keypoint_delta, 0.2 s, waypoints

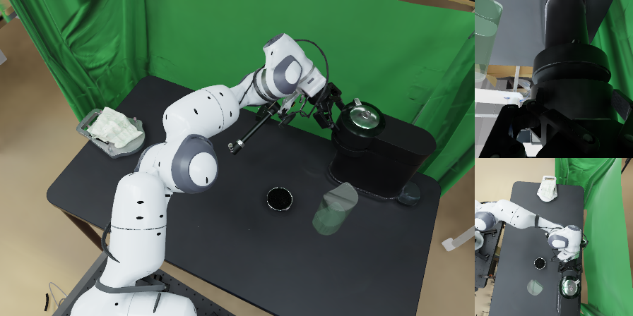R 327 929 735, 66 69 -28, 39 1 92, 84. Camera 1203, 0 84 54, 100 0 0

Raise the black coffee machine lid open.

R524468491502495497505494496
